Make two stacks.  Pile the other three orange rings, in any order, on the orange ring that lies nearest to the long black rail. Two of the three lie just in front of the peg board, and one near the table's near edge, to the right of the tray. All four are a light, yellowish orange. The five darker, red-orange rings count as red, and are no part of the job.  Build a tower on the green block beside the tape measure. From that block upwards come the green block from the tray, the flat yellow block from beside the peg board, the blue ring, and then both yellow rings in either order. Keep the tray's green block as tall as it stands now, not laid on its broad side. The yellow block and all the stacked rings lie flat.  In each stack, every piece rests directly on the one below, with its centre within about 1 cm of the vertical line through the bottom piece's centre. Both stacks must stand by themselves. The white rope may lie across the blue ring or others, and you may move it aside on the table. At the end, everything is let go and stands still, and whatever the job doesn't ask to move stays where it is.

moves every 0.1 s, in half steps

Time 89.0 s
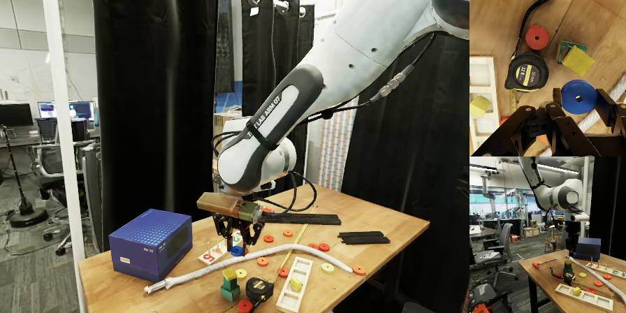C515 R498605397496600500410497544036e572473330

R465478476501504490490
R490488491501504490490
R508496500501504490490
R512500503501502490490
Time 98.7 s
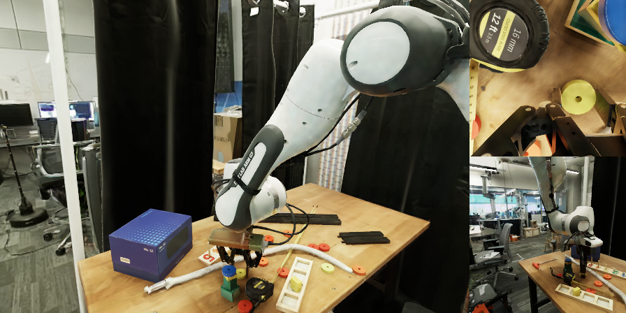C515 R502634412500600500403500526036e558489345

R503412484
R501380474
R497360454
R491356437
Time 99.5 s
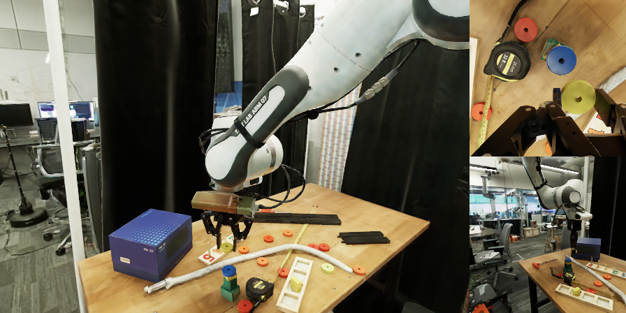C515 R492603399496600499403497524036e569475332

R516466455501504490490
R521484475503504490490
R525492487503504490490
R522492493502504492490
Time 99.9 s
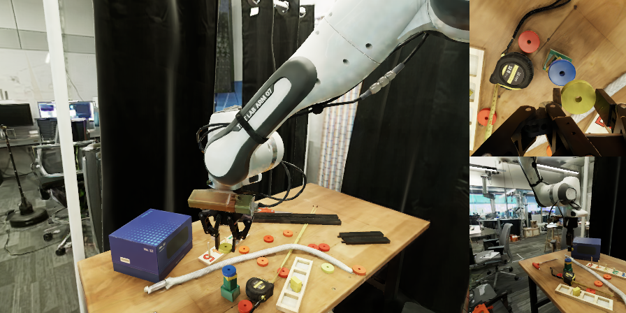C515 R492602395497600499403498524036e571474330

R520490493502504492490
R518490495502504492490
R516490495502504494490
R512490497
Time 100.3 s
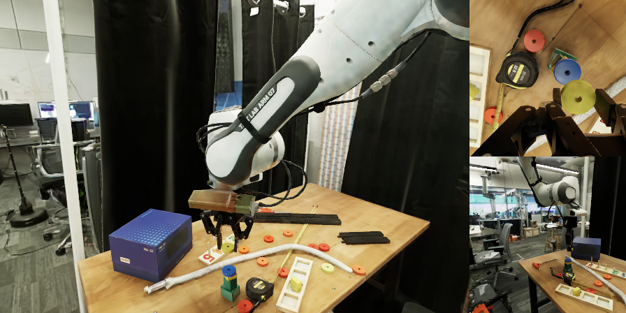C515 R494601395500600500403500525036e572473329

R508494498
R506498498
hold
hold
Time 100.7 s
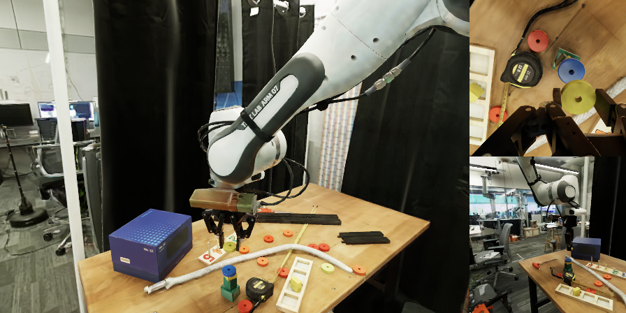C515 R495600394500600500403500526036e573473329

hold
R496502502
R496502502
R496502502
R496502504
R498502504
R498502504
R498502504
R496502504
R496502504
R496502504
R496502504
R496502504
R496524496
R495546490
R495564490
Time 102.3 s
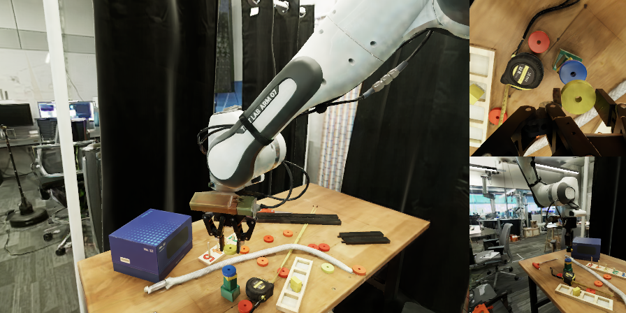C515 R495603394501600500403501526036e571473329

R495574488
R495564490
R495550490
R494528492
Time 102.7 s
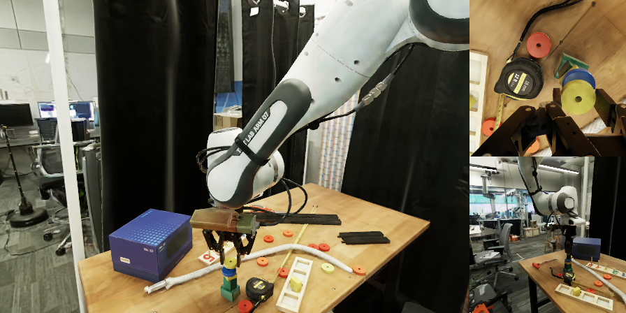C515 R495612394502600501403502525036e567476332

R493512490
R493504490
R493500490
R493500490
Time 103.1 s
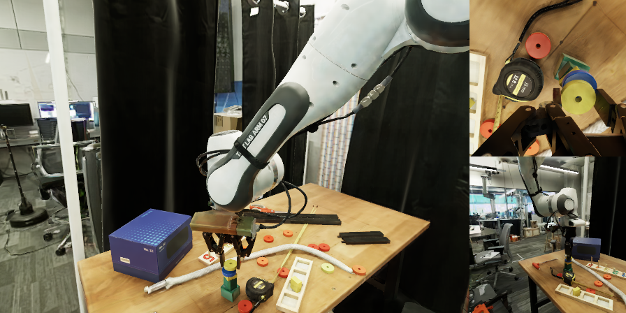C515 R495613394502600501403502525036e566477332

R493500490
R497500490
R498500492
R502498494498500502525
